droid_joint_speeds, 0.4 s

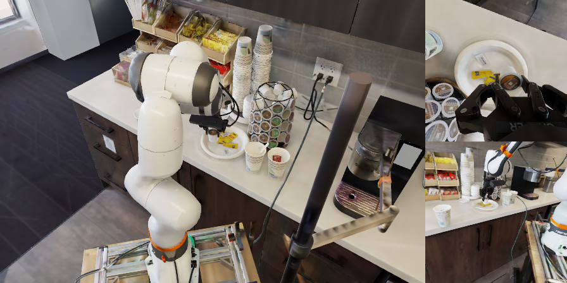R joints -53 8 26 -137 -7 153 9, 481 -242 87, 12 -7 -99, 51 86 0, 51. Camera -578 -31 1022, 73 -14 -67, -19 -98 0

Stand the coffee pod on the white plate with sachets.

[0.03, 0.14, -0.07, -0.03, -0.15, 0.17, 0.08, 0.88]
